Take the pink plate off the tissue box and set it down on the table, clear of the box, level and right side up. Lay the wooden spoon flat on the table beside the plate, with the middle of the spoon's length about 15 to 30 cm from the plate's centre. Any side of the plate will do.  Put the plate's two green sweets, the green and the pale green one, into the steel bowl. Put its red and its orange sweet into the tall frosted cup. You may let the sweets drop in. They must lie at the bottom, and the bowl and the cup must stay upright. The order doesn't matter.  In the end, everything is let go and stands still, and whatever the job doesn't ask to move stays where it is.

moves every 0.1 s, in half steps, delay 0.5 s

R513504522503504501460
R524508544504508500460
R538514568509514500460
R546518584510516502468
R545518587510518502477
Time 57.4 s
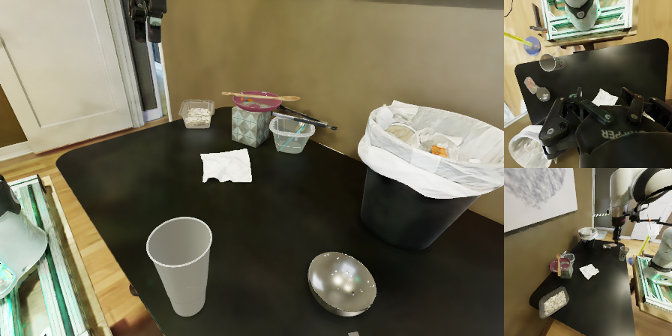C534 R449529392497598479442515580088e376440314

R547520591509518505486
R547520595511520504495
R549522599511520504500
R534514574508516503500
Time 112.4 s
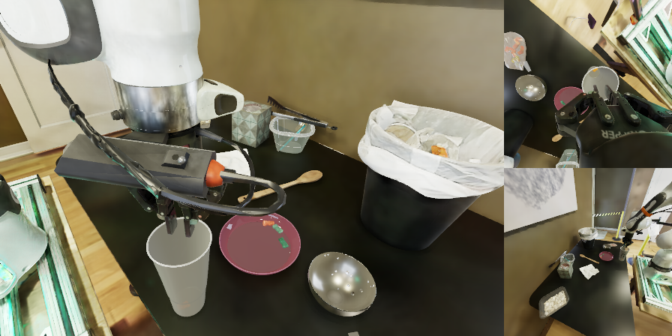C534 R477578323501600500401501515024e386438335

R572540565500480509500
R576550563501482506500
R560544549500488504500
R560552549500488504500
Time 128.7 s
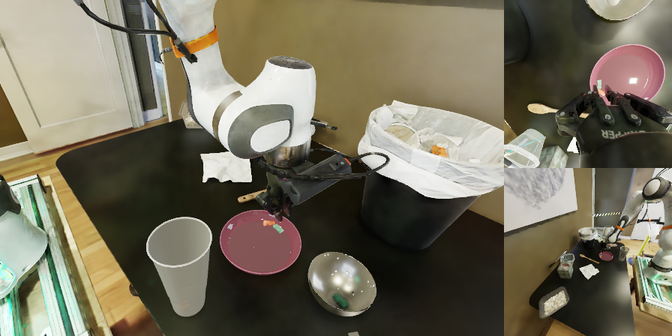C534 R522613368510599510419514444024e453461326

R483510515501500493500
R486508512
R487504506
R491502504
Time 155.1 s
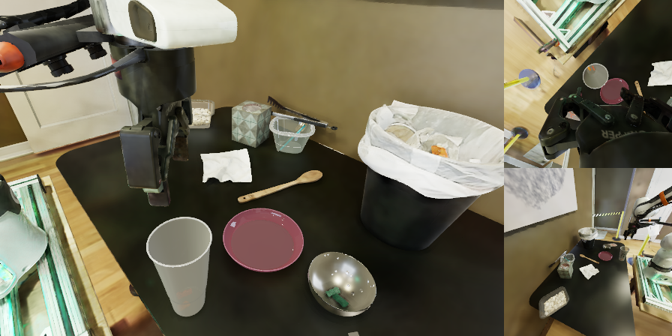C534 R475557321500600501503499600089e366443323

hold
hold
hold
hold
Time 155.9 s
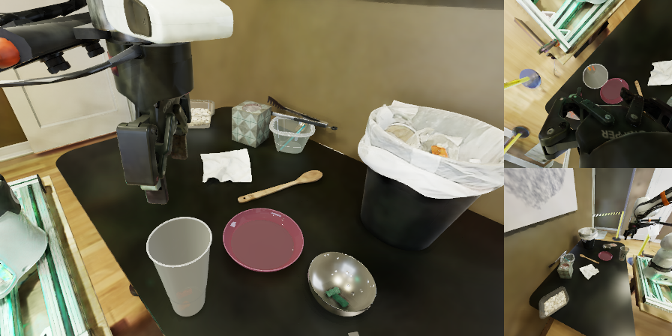C534 R475557321500600501504499600089e365443323

hold
hold
hold
hold
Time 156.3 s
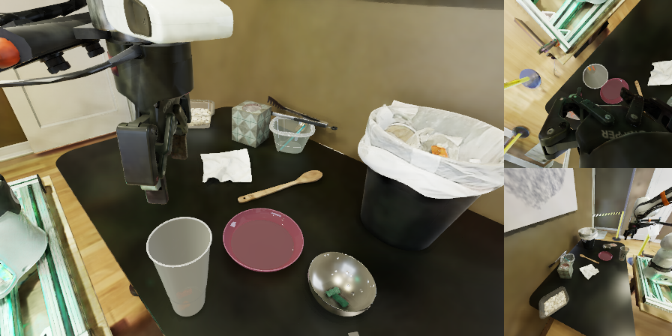C534 R475557321500600501504499600089e365443323

done
